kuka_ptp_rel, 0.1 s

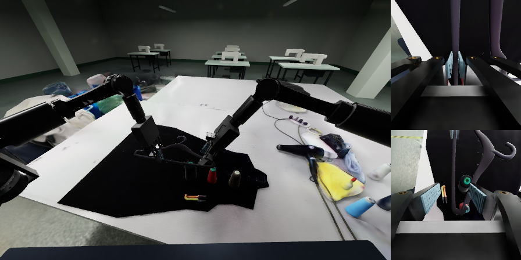R joints 12 60 -80 115 72 -31, 493 -38 241, 8 49 -87, 98 -18 -1, 57. L joints -11 69 -59 72 -94 64, 528 158 193, -5 -20 -98, 97 -23 0, 10. Torso joints 162. Base. Camera 104 -2 667, 81 -1 -59, -2 -100 0

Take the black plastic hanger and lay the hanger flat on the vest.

R: PTP_REL {A1 0.47, A2 -2.55, A3 -1.93, A4 0.29, A5 0.41, A6 -0.59}
R: GRIP(75.0)
L: PTP_REL {A1 0.94, A2 -3.85, A3 -1.47, A4 0.72, A5 -0.01, A6 2.61}
L: GRIP(0.4)
